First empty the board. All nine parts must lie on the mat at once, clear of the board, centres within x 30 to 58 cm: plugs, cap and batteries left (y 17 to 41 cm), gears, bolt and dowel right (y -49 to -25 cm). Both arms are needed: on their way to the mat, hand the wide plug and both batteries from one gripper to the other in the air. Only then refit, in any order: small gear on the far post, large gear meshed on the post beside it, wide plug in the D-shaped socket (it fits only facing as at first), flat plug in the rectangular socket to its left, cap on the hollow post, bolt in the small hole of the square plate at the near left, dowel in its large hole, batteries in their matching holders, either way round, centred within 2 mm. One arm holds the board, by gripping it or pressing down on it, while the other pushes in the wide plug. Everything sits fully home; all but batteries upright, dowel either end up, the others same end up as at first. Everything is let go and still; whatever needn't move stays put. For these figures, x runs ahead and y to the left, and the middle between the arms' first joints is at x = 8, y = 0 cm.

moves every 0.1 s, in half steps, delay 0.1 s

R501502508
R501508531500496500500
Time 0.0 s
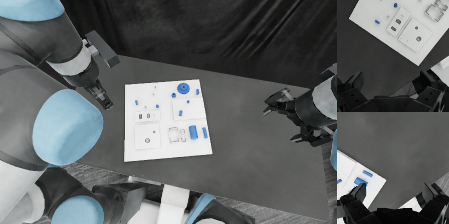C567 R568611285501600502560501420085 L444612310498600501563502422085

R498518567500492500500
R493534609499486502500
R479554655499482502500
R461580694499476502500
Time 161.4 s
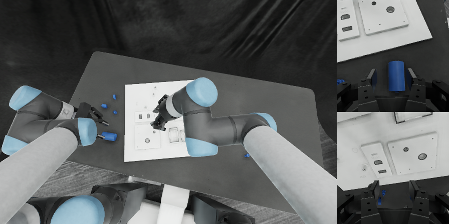C567 R480659310452587508484501401046 L427673301549587490481500402046

R547530512508462481500
R554534512509456479500
R561538513507448478500
R567540512507442478500
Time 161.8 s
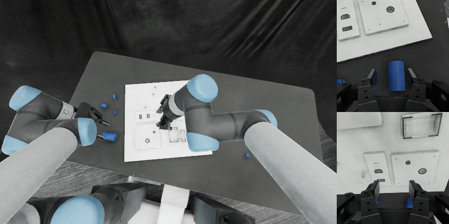C567 R485663311457590504499504400046 L426673301549587490481500402046

R574542510506436477500
R578542508503430477500
R583542505502426478500
R587540503499422479500
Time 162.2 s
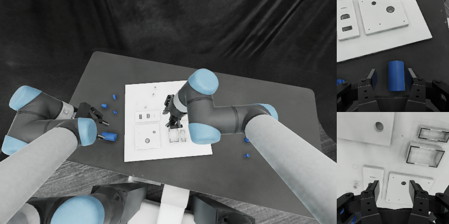C567 R493668312466594496525505403046 L426673301549587490481500402046

R590540500496418482500
R592536497494414485500
R593534495492412488500
R593530492489410491500
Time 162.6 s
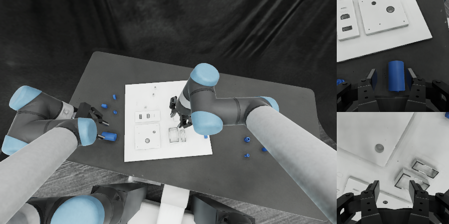C567 R503674311477596485556501417046 L426673301549587490481500402046

R593526489487410494500
R591522488484412498500
R590518487482414501500
R587516487479416504500
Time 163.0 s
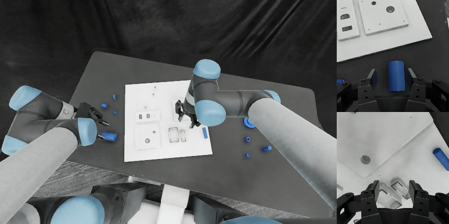C567 R514677309488596474583495444046 L426673301549587490481500402046

R582512486478420505500
R578508488478424508500
R574506487477430510500
R567504489478436511500
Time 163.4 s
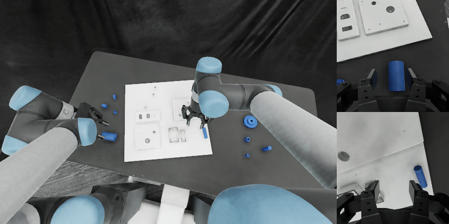C567 R524679307497593462597493475046 L426673301549587490481500402046

R560502489478442511500
R553500491481450511500
R543498494484458510500
R537498496487466507500
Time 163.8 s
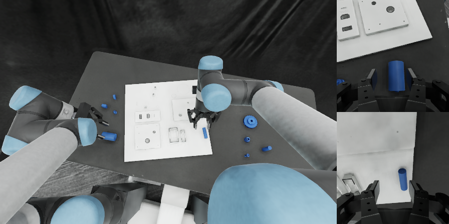C567 R531680306503589454600497501046 L426673301549587490481500402046

R527498498491476505500
R517498501495486503500
R512498502498492503500
R508498503
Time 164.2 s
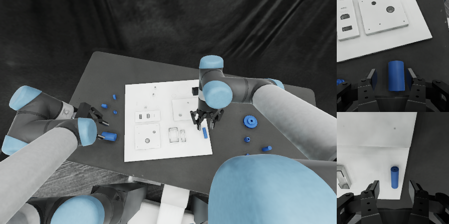C567 R535679305506587451599500512046 L426673301549587490481500402046

R505500504
R503500505
R502500504
hold
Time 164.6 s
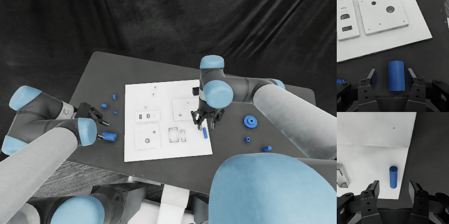C567 R535679305506587450599501514046 L426673301549587490481500402046

hold
hold
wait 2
R500502500500500500483
R498504499500500500483
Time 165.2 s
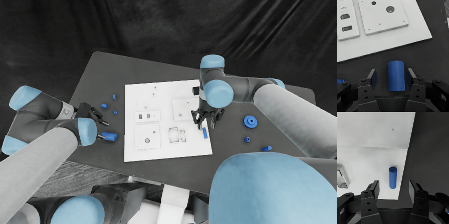C567 R535679305506587450599501514046 L426673301549587490481500402046

R498506499498500499483
R498506499
R498508499498500499492
R498508499
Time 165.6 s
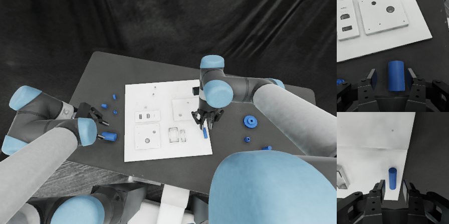C567 R535680305506587450599500513029 L426673301549587490481500402046

R498508499
R498508499
R497508498
R497508498
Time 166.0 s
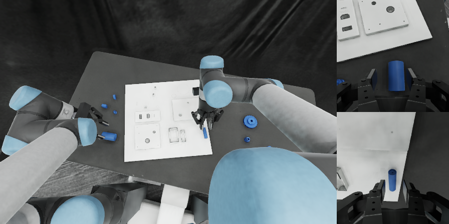C567 R536681305507586450599500513029 L426673301549587490481500402046

R497510498
R497510495
R497510495
R497510495
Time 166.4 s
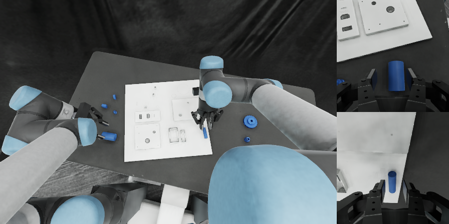C567 R536682306507587450599500513029 L426673301549587490481500402046

R495510493
R495510493
R495512493
R495512493
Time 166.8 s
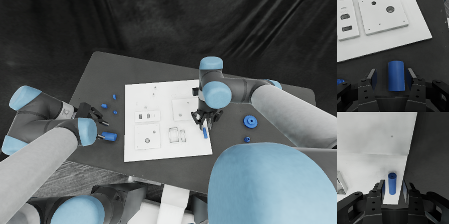C567 R535682306507587450599500513029 L426673301549587490481500402046

R495512493
R497510495
R498510493
R496510492
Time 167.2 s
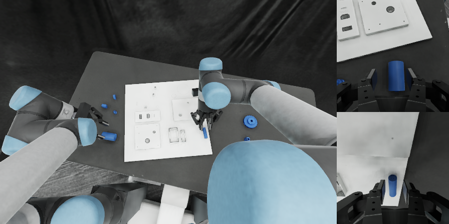C567 R535684306507587450599500513029 L426673301549587490481500402046

R496510492500502500500
R495510493
R497510495
R497508495
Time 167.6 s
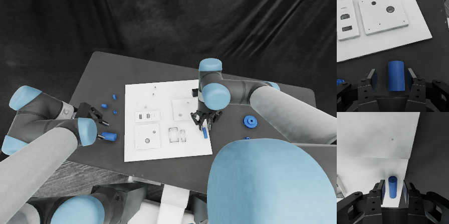C567 R535684306507587451599500513029 L426673301549587490481500402046

R497506495
R498504493
R498504493
R498504493
R498502496
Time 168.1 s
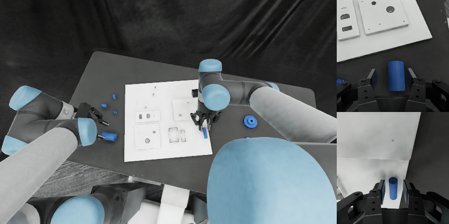C567 R535685305506587451599500512029 L426673301549587490481500402046

hold
hold
hold
hold
R500498500500500500471
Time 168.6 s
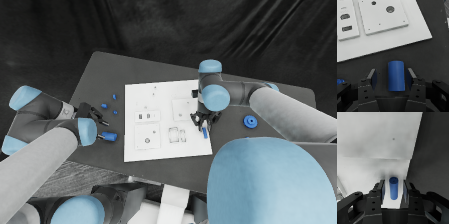C567 R535685305506587450599500512029 L426673301549587490481500402046

R500498500500500500471
R500498500500500500471
hold
R499498502500500500481
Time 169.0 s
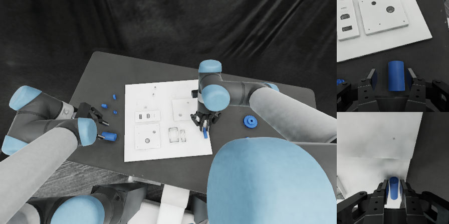C567 R535685305506586450599500512016 L426673301549587490481500402046

R499498502500500500487
R500488503500500500487
R500478503500500500487
R500450503500516500490
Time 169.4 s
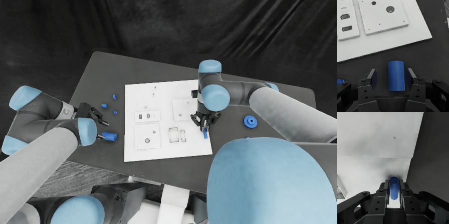C567 R535685305506586450599500512013 L426673301549587490481500402046

R498424503502532501490
R489414504503548500490
R481410505503558500490
R472422506501564498490
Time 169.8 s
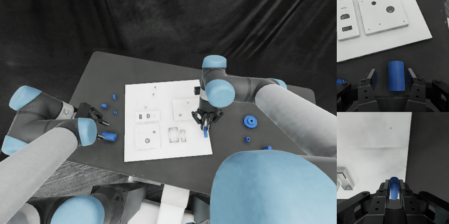C567 R534678305501586449600500502013 L426673301549587490481500402046

R465432508501568498490
R471452508500552500490
R479468507500536500490
R491480505502522501490
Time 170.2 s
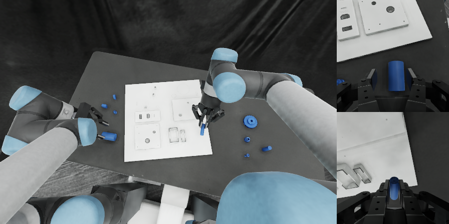C567 R530670305488586451597500477013 L426673301549587490481500402046

R496488505502510501490
R502494504
R502496504
R503498502
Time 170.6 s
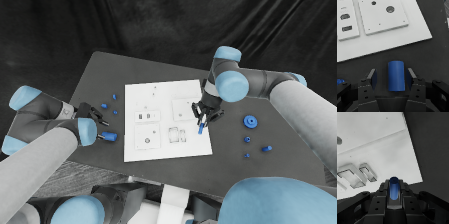C567 R529669305485586452596500470013 L426673301549587490481500402046

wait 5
R499500502501502498490
R493502502501506496490
R486506504502512494490
R477510507505518491490
R466514511507526491490
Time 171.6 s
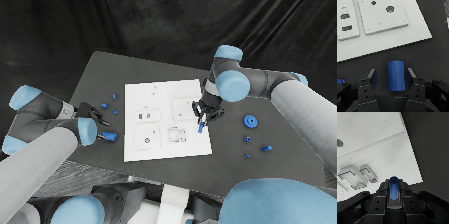C567 R529668306485587453595499468013 L426673301549587490481500402046

R455516515509534489490
R445520518512542489490
R435520520513548487490
R427520521513556487490
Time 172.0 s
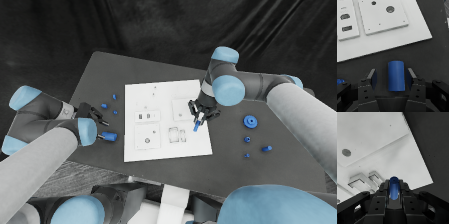C567 R524670308483590459589497455013 L426673301549587490481500402046

R420520521514560488490
R413518520513566490490
R408516519513570493490
R404512518514572496490
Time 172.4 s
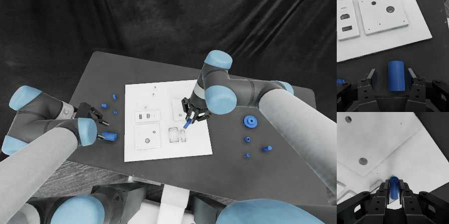C567 R516672312479593470576496435013 L426673301549587490481500402046

R398508516511574499490
R396504512512574502490
R394500508508574506490
R395494504505574509490
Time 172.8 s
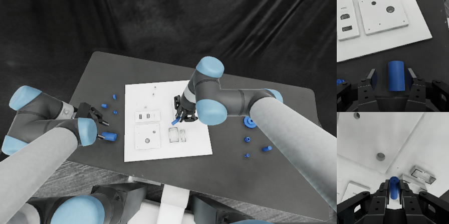C567 R504673314473595483552499415013 L426673301549587490481500402046

R396490499504572514490
R398486496503570515490
R402484491501566518490
R406482487498562519490
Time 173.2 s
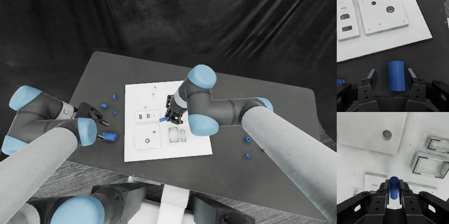C567 R492672315465594495524503403013 L426673301549587490481500402046

R411482483497556520490
R418480481495550519490
R427480480495546519490
R435482479494538518490
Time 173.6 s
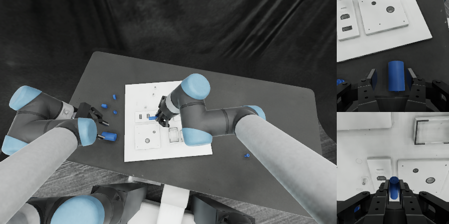C567 R482670314458591504499504400013 L426673301549587490481500402046

R445484479495532516490
R457488481494526513490
R468492485494518511490
R479496488497512508490
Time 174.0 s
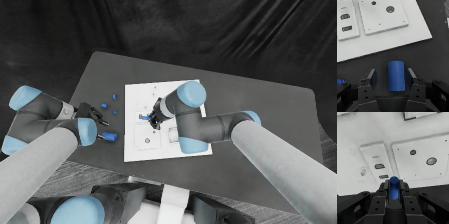C567 R475667313453588509484502401013 L426673301549587490481500402046

R487498490496506505490
R492500491
R493502492
R495502493
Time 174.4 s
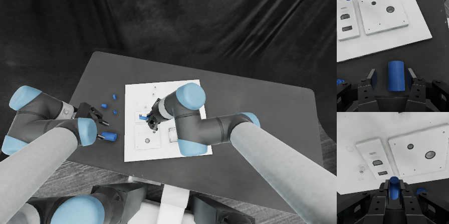C567 R473667312451587510481500402013 L426673301549587490481500402046

R498504493
R498502496
R500502497
hold
